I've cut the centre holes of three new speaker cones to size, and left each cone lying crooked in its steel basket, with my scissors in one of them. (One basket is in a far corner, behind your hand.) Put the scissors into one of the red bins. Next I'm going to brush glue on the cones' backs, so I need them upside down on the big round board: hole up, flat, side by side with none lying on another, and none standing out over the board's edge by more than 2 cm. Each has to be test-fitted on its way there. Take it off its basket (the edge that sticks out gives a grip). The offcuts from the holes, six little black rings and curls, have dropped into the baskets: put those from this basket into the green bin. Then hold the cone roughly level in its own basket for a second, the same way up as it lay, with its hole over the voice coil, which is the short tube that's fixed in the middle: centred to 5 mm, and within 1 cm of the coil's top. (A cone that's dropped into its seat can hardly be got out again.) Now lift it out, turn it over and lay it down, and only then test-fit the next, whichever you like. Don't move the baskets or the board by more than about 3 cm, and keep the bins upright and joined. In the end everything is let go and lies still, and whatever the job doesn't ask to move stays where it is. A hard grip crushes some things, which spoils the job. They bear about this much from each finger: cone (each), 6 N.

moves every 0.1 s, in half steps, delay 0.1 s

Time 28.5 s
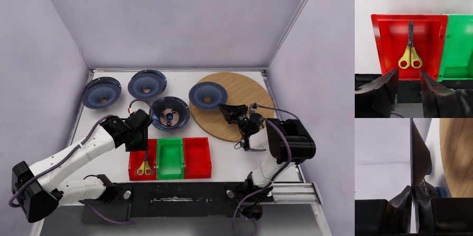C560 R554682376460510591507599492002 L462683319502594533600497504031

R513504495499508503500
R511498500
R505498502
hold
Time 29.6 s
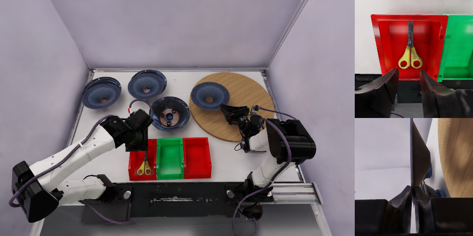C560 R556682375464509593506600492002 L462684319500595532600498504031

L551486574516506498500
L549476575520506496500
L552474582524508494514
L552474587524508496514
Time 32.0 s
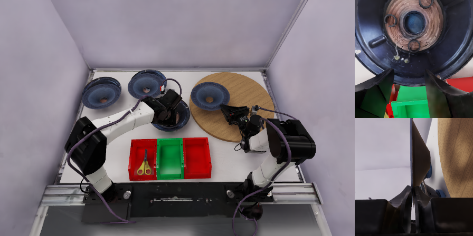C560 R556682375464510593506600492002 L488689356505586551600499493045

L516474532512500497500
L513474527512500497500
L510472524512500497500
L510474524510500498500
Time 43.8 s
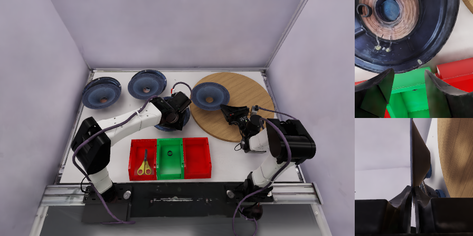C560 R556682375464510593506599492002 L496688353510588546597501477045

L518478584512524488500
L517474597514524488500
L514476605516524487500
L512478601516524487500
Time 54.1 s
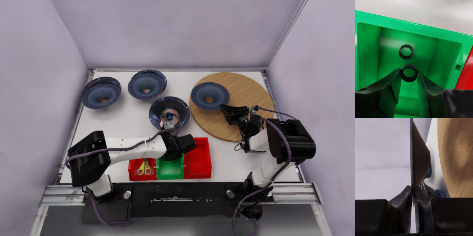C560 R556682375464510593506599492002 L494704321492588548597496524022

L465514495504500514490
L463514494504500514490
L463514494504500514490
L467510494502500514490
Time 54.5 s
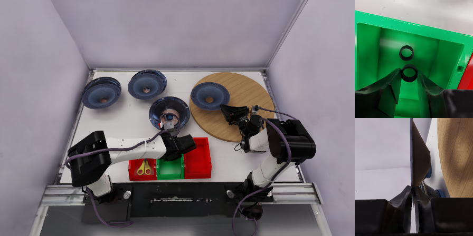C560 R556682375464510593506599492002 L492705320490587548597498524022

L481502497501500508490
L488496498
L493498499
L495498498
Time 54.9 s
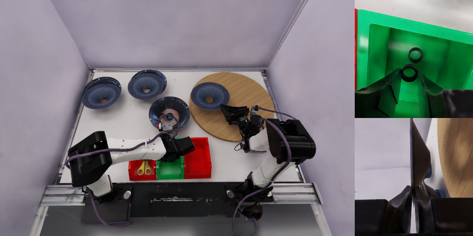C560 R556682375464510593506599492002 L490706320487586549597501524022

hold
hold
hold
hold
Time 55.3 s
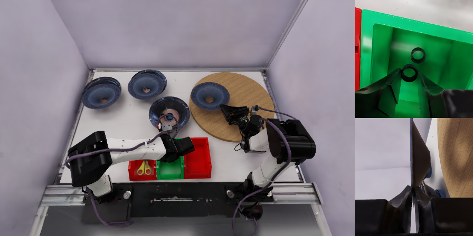C560 R556682375464510593506599492002 L489706320486586549597502524022

hold
L502498499501500497517
L502498499501500497517
L502498499501500497515
L504498500
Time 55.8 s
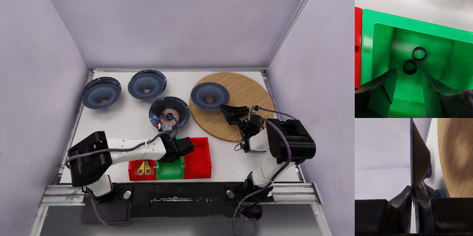C560 R556682375464510593506599492002 L489706320486586549597502524038

L504496500
L503498501
hold
L503484503
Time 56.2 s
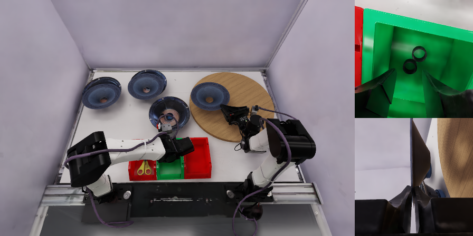C560 R556682375464510593506599492002 L489705320487586549597502523038

L505466502
L503434503
L506404504
L512390523498488496507
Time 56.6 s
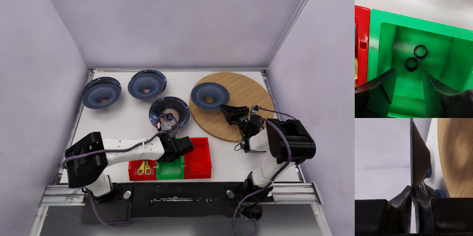C560 R556682375464510593506599492002 L490700320488586549597501523038

L507392538497478497507
L500422556493466499506
L491454571487456501500
L483486574484452502500
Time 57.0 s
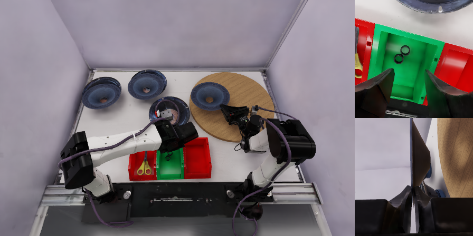C560 R556682375464510593506599492002 L493683328488586550593493535045

L485500573481452501500
L486502571483454496500
L490498569486454493500
L487502568486456493500
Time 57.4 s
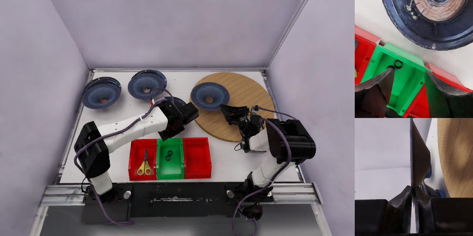C560 R556682375464510593506599492002 L492681342478588542581493558045

L485506567486458493500
L482510566486458493500
L479514563486460493500
L477514559488462492500
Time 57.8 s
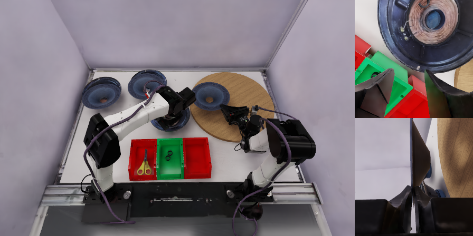C560 R556682375464510593506599492002 L490681353474589537569490572045

L474516557488462492500
L472518553488464492500
L472518553488464492500
L473522548486466493500
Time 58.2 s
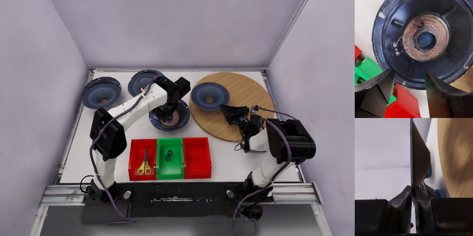C560 R556682375464510593506599492002 L486682362471591531555489583045

L472524547487468495500
L470526543487470495500
L469528539487472495500
L471534534487474495500
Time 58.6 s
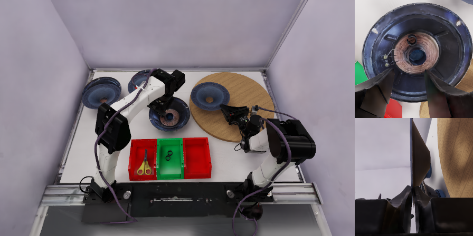C560 R556682375464510593506599492002 L482684370469592525542489590045

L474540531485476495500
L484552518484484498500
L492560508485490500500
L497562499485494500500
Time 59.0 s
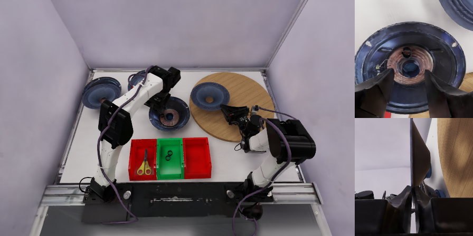C560 R556682375464510593506599492002 L479688374467592520534492594045

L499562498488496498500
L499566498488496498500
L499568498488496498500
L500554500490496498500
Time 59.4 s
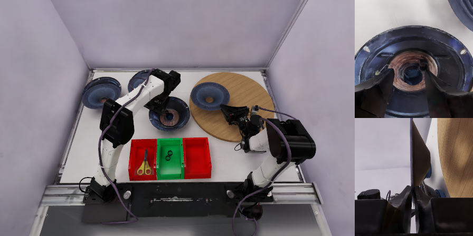C560 R556682375464510593506599492002 L478693373466592518534494594045

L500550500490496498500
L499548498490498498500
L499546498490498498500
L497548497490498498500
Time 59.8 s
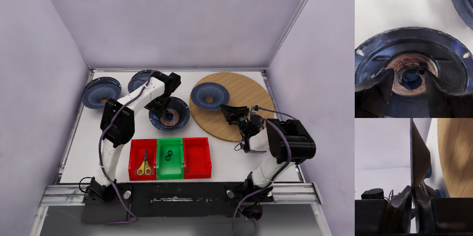C560 R556682375464510593506599492002 L479696374467592518534494594045

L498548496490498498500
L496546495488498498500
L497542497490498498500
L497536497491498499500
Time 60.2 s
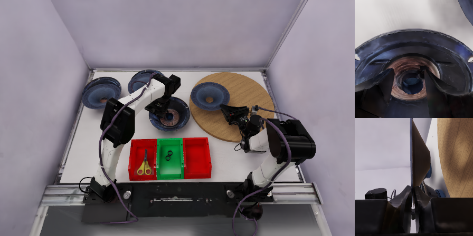C560 R556682375464510593506599492002 L479699374467593519534493594045

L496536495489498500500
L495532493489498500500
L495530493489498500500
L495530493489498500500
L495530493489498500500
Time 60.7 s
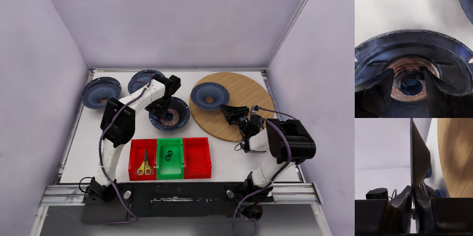C560 R556682375464510593506599492002 L479700374467593518534494594045

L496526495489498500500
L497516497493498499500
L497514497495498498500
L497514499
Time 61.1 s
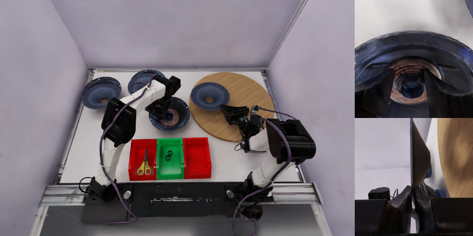C560 R556682375464510593506599492002 L479701374467593517533495594045

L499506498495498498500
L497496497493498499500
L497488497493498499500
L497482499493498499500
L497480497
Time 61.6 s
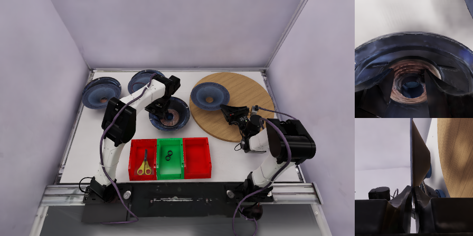C560 R556682375464510593506599492002 L479701374467593515533496594045

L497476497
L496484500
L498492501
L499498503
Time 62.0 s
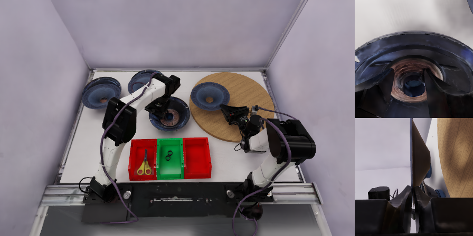C560 R556682375464510593506599492002 L479700373467593513532498595045

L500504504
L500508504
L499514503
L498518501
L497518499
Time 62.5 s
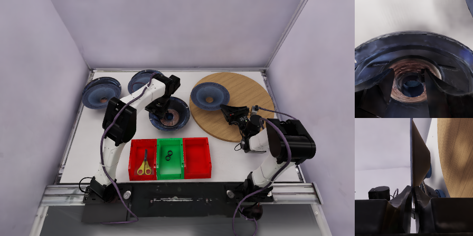C560 R556682375464510593506599492002 L479701374467594514532497595045

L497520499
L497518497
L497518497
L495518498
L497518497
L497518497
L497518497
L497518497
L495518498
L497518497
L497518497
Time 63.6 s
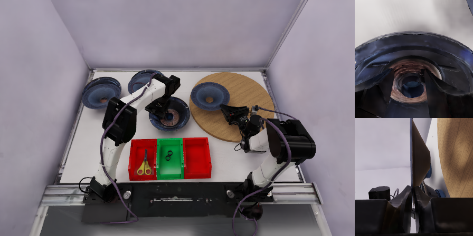C560 R556682375464510593506599492002 L479701374468594514532497595045

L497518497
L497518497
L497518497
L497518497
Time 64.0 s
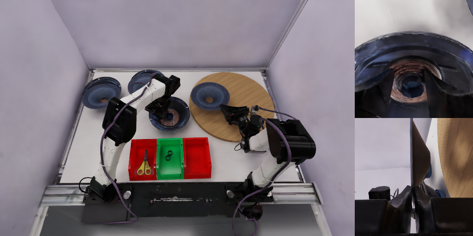C560 R556682375464510593506599492002 L479701374468594514532497595045

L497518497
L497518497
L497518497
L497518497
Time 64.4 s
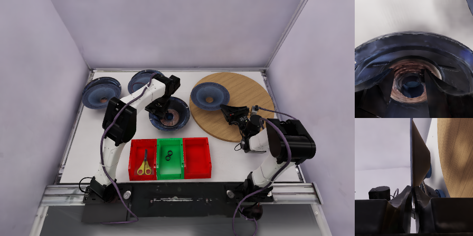C560 R556682375464510593506599492002 L479701374468594514532497595045

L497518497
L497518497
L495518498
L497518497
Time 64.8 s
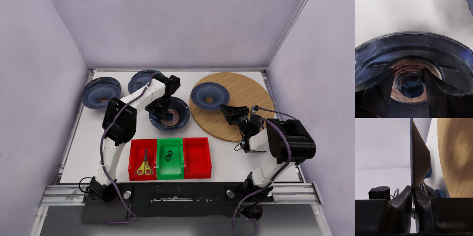C560 R556682375464510593506599492002 L479701374468594514532497595045

L497502497
L497486499498502501500
L504470505497508499500
L511456515498512494500
L517454521497518493500
L517462519497522493500
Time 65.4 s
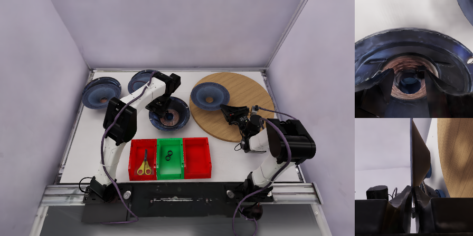C560 R556682375464510593506599492002 L481698376470594516535495594045

L512478514494524496500
L511488511494524496500
L512498512494522496500
L509506511496518495500
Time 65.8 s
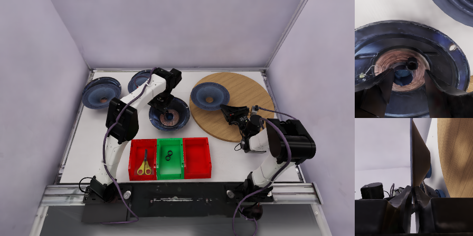C560 R556682375464510593506599492002 L483697378474595517543496590045

L508512510498514496500
L506516510500510496500
L506512508501506497500
L502516506
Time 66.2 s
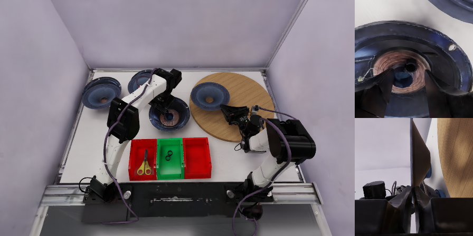C560 R556682375464510593506599492002 L484699379475595516547497588045

L502516504
L501518502
L501520502
L502518504
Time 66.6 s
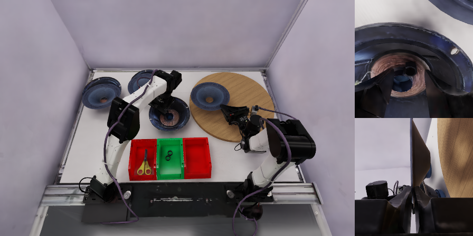C560 R556682375464510593506599492002 L484701378475595516547498588045

L502516504
L501514502
L501510502
L501506502
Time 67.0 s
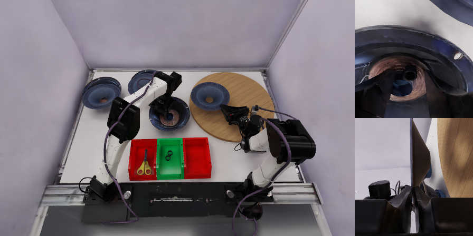C560 R556682375464510593506599492002 L484703379475595516547497588045

hold
hold
hold
hold
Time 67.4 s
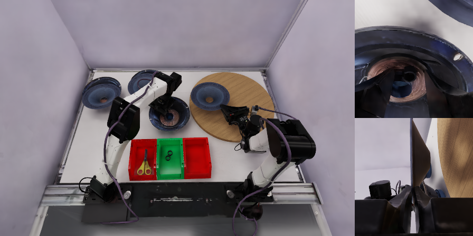C560 R556682375464510593506599492002 L484704379475595517548497588045

hold
hold
hold
L498482501502502499500
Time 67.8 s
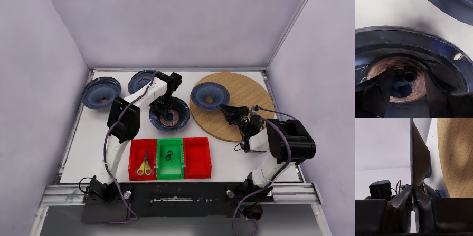C560 R556682375464510593506599492002 L484704379476596517549497587045

L499466503503504501500
L497456503503512503500
L496444506506520504500
L496444510509524505500
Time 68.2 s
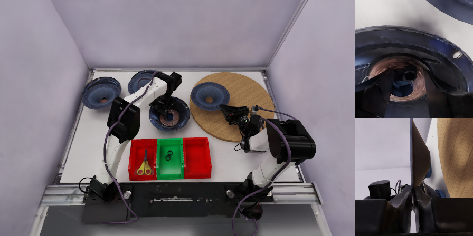C560 R556682375464510593506599492002 L484703379476596517552498585045

L494446511512526508500
L493444514514526507500
L492442516518526508500
L492442516518524508500
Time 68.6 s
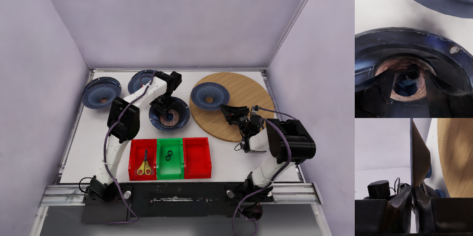C560 R556682375464510593506599492002 L483702378475595518562501578045

L494442516520524507500
L494446518520522507500
L495452515518520508500
L498462516518518508500
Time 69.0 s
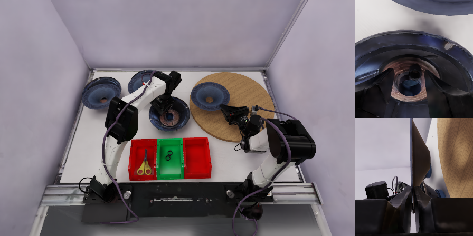C560 R556682375464510593506599492002 L482701379475594523570501572045

L501472517518514506500
L500480515517510504500
L501482517518506501500
L503474518518504501500
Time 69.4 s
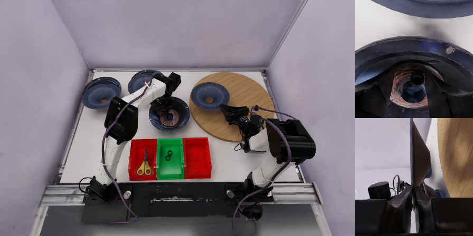C560 R556682375464510593506599492002 L481704379474593524573503568045

L506472519517502499500
L507478517517502499500
L504482516515500500500
L503486512513500501500
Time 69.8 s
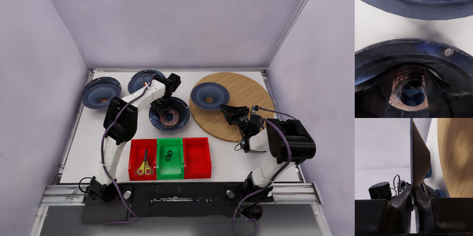C560 R556682375464510593506599492002 L481704380475593527574500567045

L504490514512500502500
L504494514512500502500
L505496511512500502500
L505496511512500502500
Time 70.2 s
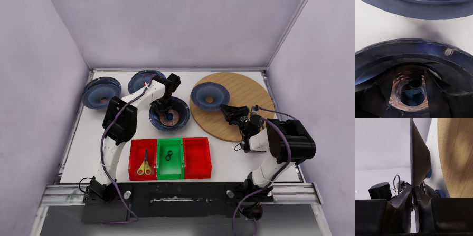C560 R556682375464510593506599492002 L481704380476593528574499567045

L505496513512500502500
L503496512510500504500
L505496511510500504500
L505496513510500504500
L504496514510500502500
L502496514510500504500
L504496514510500504500
L503496512510500502500
L504496514510500502500
L501496513510500502500
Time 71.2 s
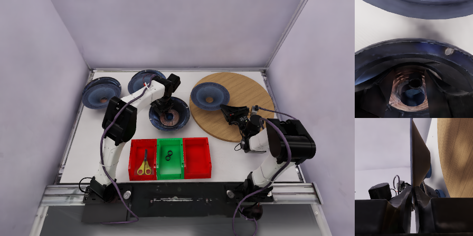C560 R556682375464510593506599492002 L481704380476593528574499567045

L503496512510498502500
L503496512510498502500
L503496512510498502500
L501496513510498502500
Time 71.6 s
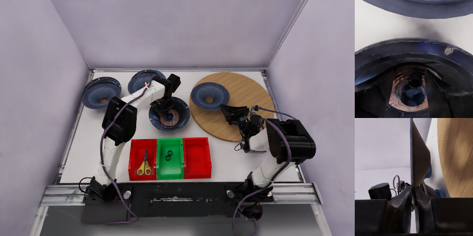C560 R556682375464510593506599492002 L481704380475593529574499567045

L503496512510498502500
L501496513510498502500
L501496513510498502500
L501496513509498501500
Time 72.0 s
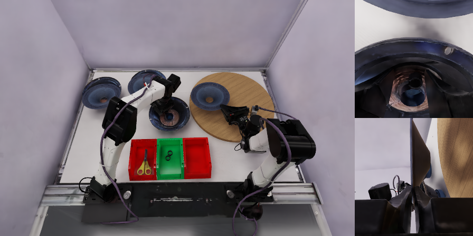C560 R556682375464510593506599492002 L481704380475592529575499567045

L503496512509498501500
L503496512509498501500
L505496511509498501500
L503496512509498501500
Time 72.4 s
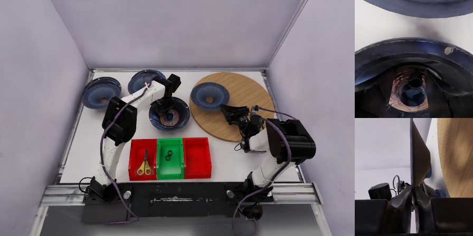C560 R556682375464510593506599492002 L481704380475592529575499567045

L503496512509498501500
L508492510509498501500
L513490505509498501500
L511490506509498501500
L514490503507498501500
L519492499507498501500
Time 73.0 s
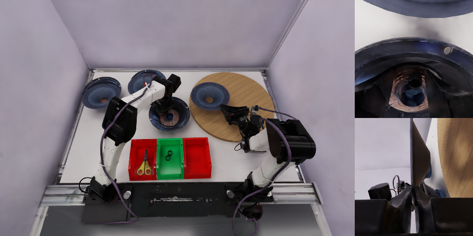C560 R556682375464510593506599492002 L481704380475592530575499567045

L519492499507498501500
L521494498507498501500
L516496498506498500500
L511496500504498500500
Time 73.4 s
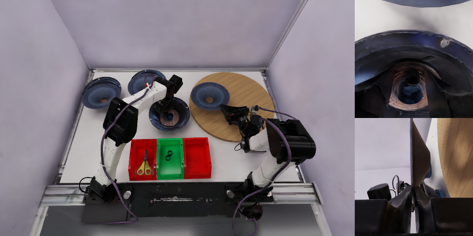C560 R556682375464510593506599492002 L483704379475592531575498566045

L509496501
L508496499
L508496499
L508496499
L508496499
L506496500
